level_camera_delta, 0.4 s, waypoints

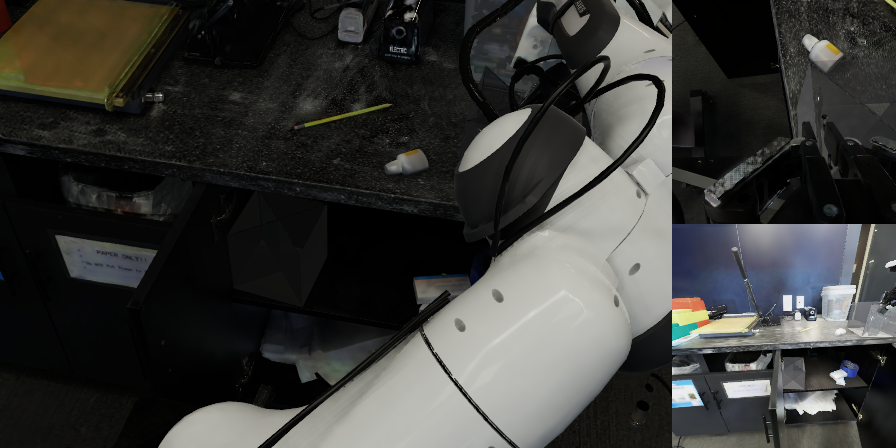R 244 717 888, -50 84 20, 35 -1 94, 16. Camera 1228, 0 71 71, 100 0 0

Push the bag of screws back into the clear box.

R499499497499500499499
